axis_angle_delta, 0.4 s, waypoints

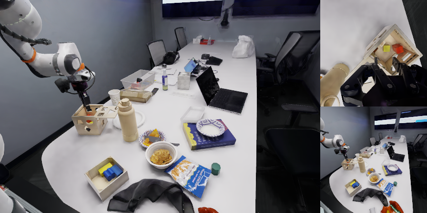R 541 312 191, 0 2 -100, 43 90 2, 43. Camera 27 -415 645, 76 38 -53, 42 -91 -5

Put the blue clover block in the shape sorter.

position: -10.8 -14.7 -0.7; rotation: -0.35 0.07 0.93 4.4; gripper: 5.3
